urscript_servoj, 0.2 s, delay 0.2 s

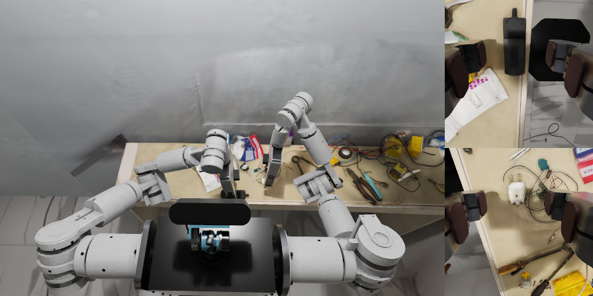R joints 157 -93 56 78 -138 132 -33, 434 -225 82, 1 0 -100, 98 -18 1, 100. L joints -140 -115 160 -92 -47 115 -8, 351 -58 92, 0 -13 -99, -100 0 0, 101. Camera -114 -38 1245, 51 3 -86, 2 -100 -2
servoj([2.7349, -1.6167, 0.9752, 1.3660, -2.4045, 2.3057, -0.5781]) # right
rq_move(3) # right
servoj([-2.4357, -2.0096, 2.7853, -1.6032, -0.8169, 2.0084, -0.1424]) # left
rq_move(3) # left

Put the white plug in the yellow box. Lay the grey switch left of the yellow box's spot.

servoj([2.7181, -1.6152, 0.9459, 1.3491, -2.4031, 2.2692, -0.6889]) # right
rq_move(58) # right
servoj([-2.4274, -2.0096, 2.8054, -1.5835, -0.8048, 1.9954, -0.1357]) # left
rq_move(22) # left
